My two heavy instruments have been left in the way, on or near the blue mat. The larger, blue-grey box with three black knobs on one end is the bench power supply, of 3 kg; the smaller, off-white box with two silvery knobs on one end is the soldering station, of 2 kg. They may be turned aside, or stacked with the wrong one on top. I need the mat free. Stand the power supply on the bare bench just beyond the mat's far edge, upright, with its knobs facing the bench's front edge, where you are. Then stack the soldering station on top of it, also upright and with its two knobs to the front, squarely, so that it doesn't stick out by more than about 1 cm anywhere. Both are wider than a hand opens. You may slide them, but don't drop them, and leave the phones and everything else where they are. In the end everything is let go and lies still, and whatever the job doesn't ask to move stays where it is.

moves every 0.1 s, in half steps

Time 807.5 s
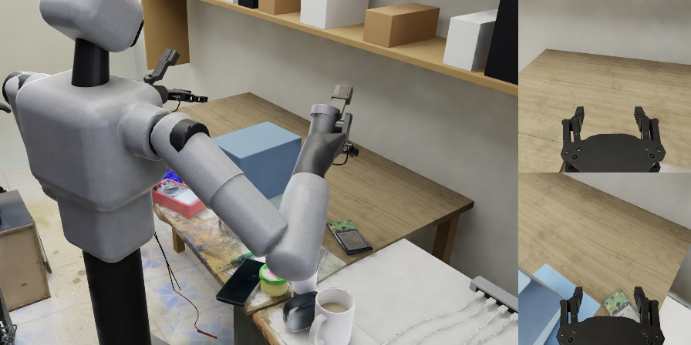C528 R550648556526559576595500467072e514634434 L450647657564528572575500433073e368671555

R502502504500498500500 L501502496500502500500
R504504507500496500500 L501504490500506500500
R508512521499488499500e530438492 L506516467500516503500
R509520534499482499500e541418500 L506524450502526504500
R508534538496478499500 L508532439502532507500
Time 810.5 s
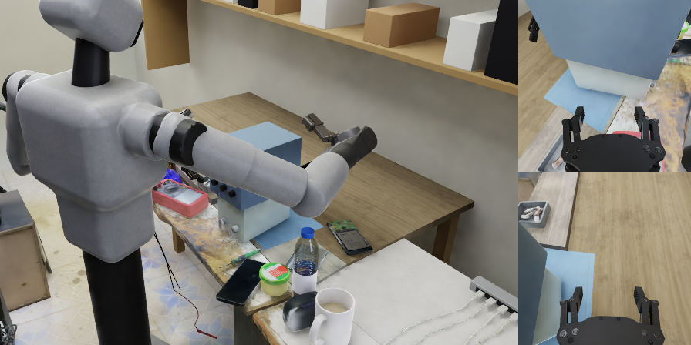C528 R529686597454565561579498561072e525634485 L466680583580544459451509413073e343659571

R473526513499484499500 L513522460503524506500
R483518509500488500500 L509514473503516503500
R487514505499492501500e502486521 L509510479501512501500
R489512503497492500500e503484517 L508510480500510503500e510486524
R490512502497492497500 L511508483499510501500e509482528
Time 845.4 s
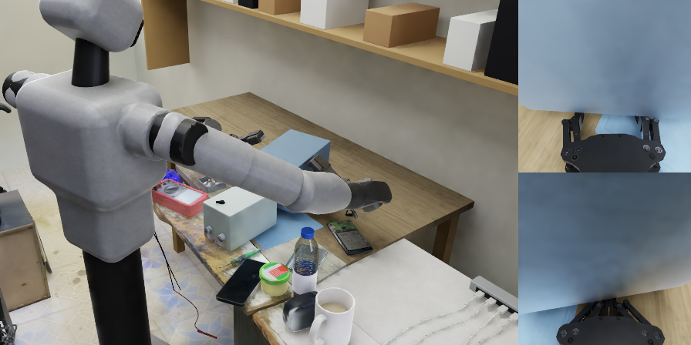C528 R536706590450550571570474567000e522637490 L512704605576554465453510412073e396645587

R503474517507500498500 L521468492497502492500
R506476514506500497500 L520468494497502492500
R510478512504500496500 L520468494500500492500
R513478510504500496500 L517476497501500493500
R513476510504500496500 L510484498
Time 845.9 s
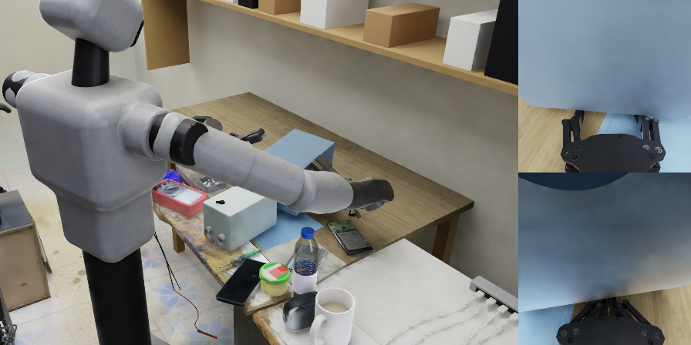C528 R538706588452553570569473567000e523636489 L513702604577553465453511412073e396644587

R513484504503500497500 L507490498
R516490498501500499500 L507492498
R518494495501502499500 L506494500
R518498492499502499500 L506492500500500500500
R518494492 L501490501502500504500
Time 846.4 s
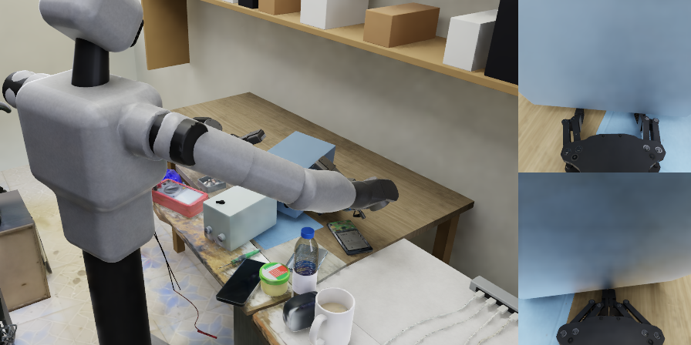C528 R541706586453554570568473568000e523636489 L512704604576554465453510412073e397644587

R517492494 L499488504506500506500
R513492495 L500480506509502505500
R513492495 L492490509510502512500
R513492495 L486494512510502512500
R510492496 L488492510509502511500
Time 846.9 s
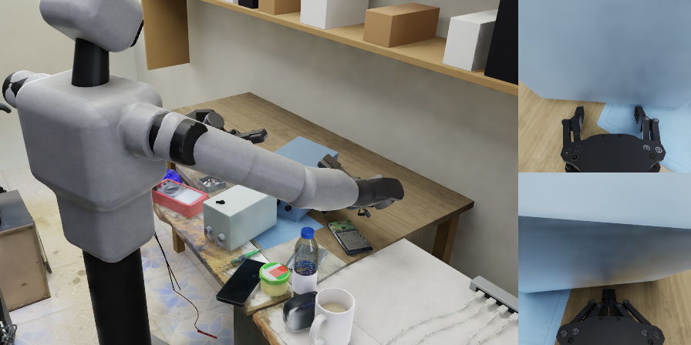C528 R544704585453554570569472567000e524635490 L510702606571563468451512413073e394643589

R507494496 L488494513506500508500
R503494497 L476516516506498511500
R503496500 L469528518504498510500
L475520512502498507500
R501498501 L476520513502498507500
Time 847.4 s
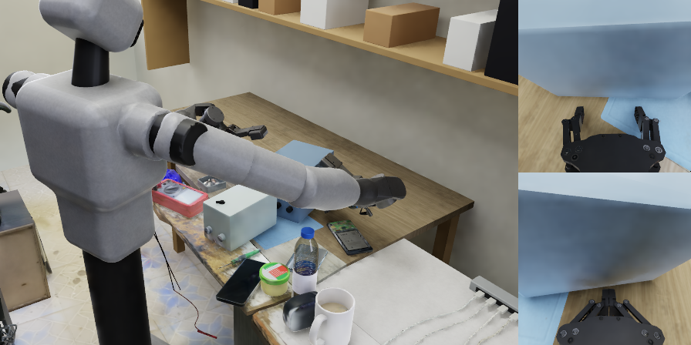C528 R545703584453554570569472567000e524634489 L508701608569566471451512414073e392642591

L475520512502498507500
L476520510500498506500
L479516510
L480512509
Re504490501 L485510507
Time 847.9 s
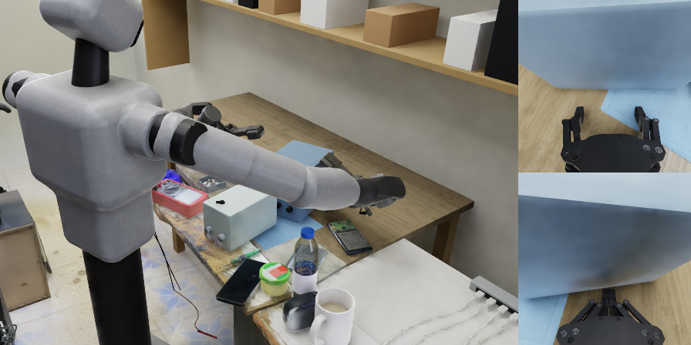C528 R545702585453554570569472567000e524634489 L505702610568567471451512414073e390642592

Re504490501 L489512506
R500504494 L490514504
L490514504
L490514504
L490514504
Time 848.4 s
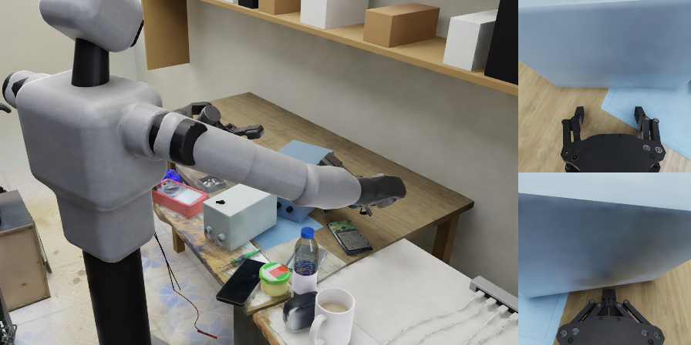C528 R545703584453554570569473567000e525633489 L505702610568568471452512413073e390642592

L492512503
L493508502
L496504502
hold
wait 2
R501498499500502503514 L500498500
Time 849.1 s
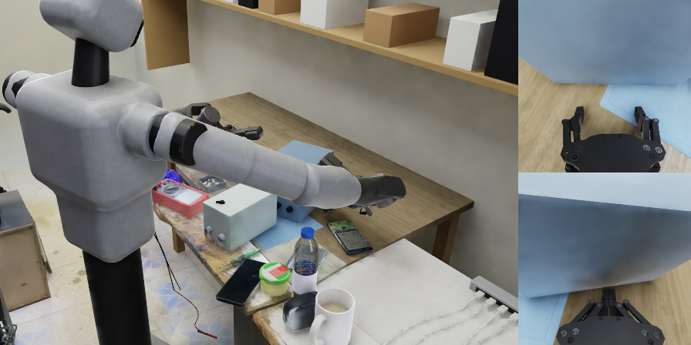C528 R545702584453554570569473567001e525633488 L504703610567568471452511413073e389642592

R501496499502504504507 L500494500497496500500
R501488493499510513507 L497484500490488496500
R501478490498516520500 L497474500486480492500
R502470486498520523507 L494466500481476491500
R502468486498524526506 L496460496479474491500
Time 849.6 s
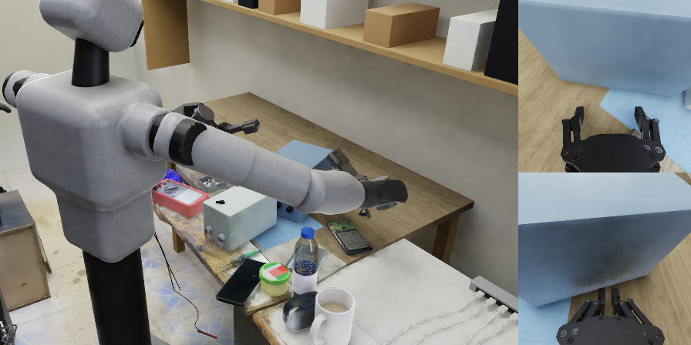C528 R546697582456548576581484557011e527632480 L503698610574562475465503406073e383646591

R500466486498524528509 L496460496479472491495
R498466487498522528506 L496460493477472489495
R498464487498524528508 L496460493477472489495
R500464489498524528506 L497460494477470489500
R497464489496522527508 L498458493478470488500
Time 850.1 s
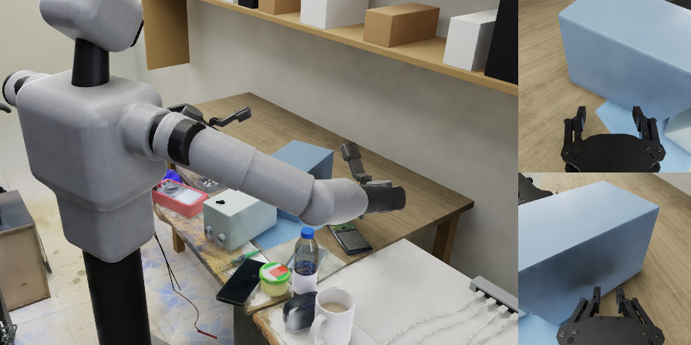C528 R547688579463540584592508537024e528630466 L502688610584551485491486401067e374654585

R497464492496524527506 L500460492477472489500
R497462492498524528508 L501460490477472489500
R494464492498522528505 L504458490477472489500
R494464492498524528508 L504458487477472489495
R493464493498524528506 L504458487477472489495
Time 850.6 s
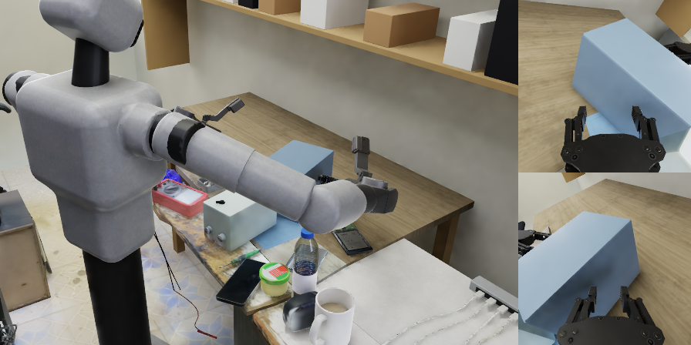C528 R547678578474533591593532515035e528626455 L503678608590543498514467407065e372663573

R491464495496522527508 L505460486477472489495
R490464499496522527505 L508462486478472488500
R487462502498524528508 L511462483477472486500
R484466502498522528506 L512464481476472488500
R478470506496522527508 L516470480474472489500
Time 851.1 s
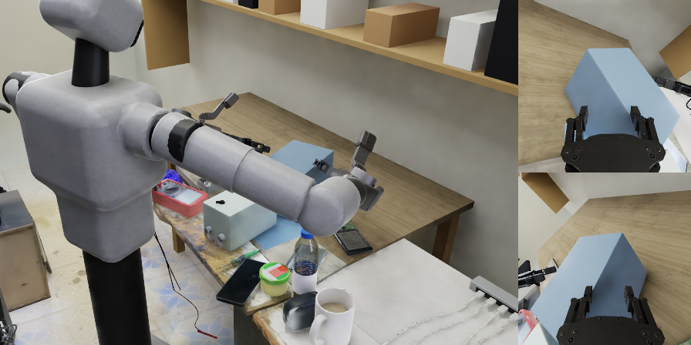C528 R546669578487531594583555494047e527621447 L505670605592536514533448421062e378670556

R473474511496524527506 L522474477476472488500
R472486509499516521508 L519484480481478491495e515504464
R479496508500508514506 L514494486487486493495e497502494
R486502506497508511500 L511502491493490499500
R487500507499508510500 L511500491493492499500
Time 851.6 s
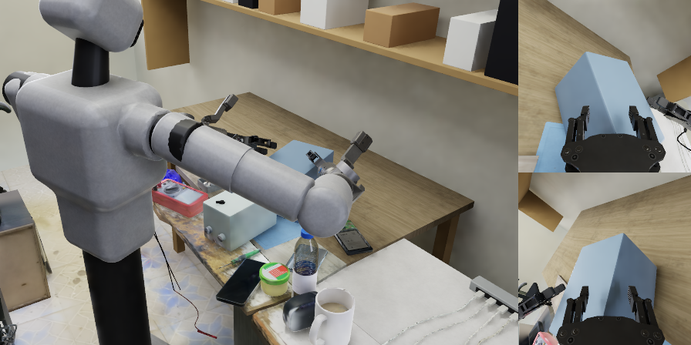C528 R542667580494531595572567483056e526620444 L509667602591533525541437434057e382672547

R489500506500506506500 L508502491494494497500e492500512
R493502504500504506500 L504504496496494499500e482500524
R494500503 L501506499
L504498498
hold
